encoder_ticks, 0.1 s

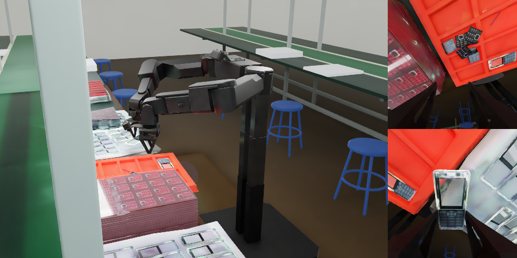R joints -79 35 101 -96 -88 -24 71, 561 -146 101, 0 2 -100, 61 -79 -1, 53. L joints 94 -42 -104 88 97 18 -78, 610 234 198, 0 0 -100, -45 -89 0, 62. Torso joints 79. Base. Camera 1005 1657 812, -36 -87 -34, -93 38 0
1144,2444,3195,958,1052,1774,2860,53,3114,1571,866,3052,3151,2256,1161,62,79,0,0,2048

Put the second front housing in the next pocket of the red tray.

1137,2412,3207,976,1069,1847,2862,48,3114,1571,866,3052,3151,2256,1161,63,79,0,0,2048
